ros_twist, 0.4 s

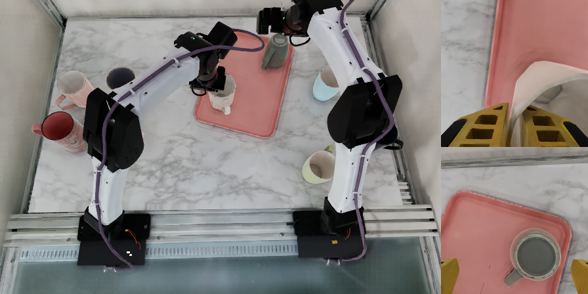R 551 -176 168, 56 10 -82, 3 -99 -10, 87. L 400 32 97, 28 -3 -96, -15 -99 -1, 7. Camera -34 7 810, 32 -1 -95, -2 -100 0

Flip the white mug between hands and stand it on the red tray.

right_twist: {linear: {x: -0.004, y: -0.009, z: -0.017}, angular: {x: -0.05, y: 0.05, z: -0.01}}
right_gripper: {position: 0.087}
left_twist: {linear: {x: 0.001, y: 0.001, z: 0.000}, angular: {x: 0.00, y: 0.01, z: 0.01}}
left_gripper: {position: 0.000}
